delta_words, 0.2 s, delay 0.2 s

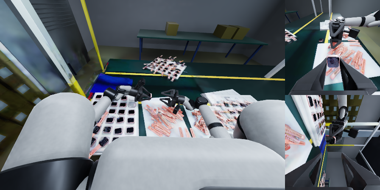R 146 427 413, -97 1 23, -1 -100 1, 56. L 60 430 414, 94 34 0, 1 -2 -100, 36. Base. Camera 567, 3 71 70, 100 -4 0

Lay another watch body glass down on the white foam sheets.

R left 5 up 1 tipaway 0 open 1 L right 8 up 2 near 1 cw 1 tipright 6 close 11
